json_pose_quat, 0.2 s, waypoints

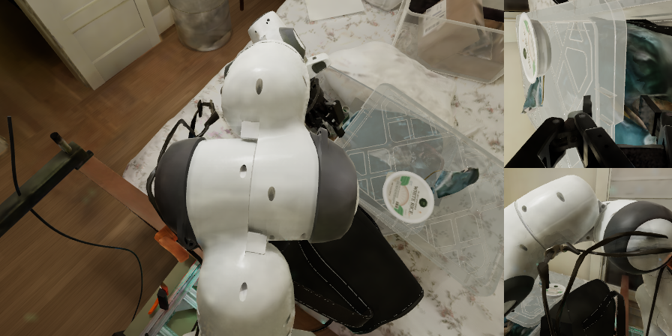R 553 102 298, -6 -77 -63, 5 63 -78, 51. Camera 84 53 965, 35 24 -91, 57 -82 0
{"arm": {"position": [0.553, 0.102, 0.298], "rotation": [0.015, -0.035, -0.902, 0.429], "gripper": 0.051}}

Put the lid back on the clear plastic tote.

{"arm": {"position": [0.554, 0.079, 0.283], "rotation": [0.021, -0.037, -0.901, 0.431], "gripper": 0.050}}
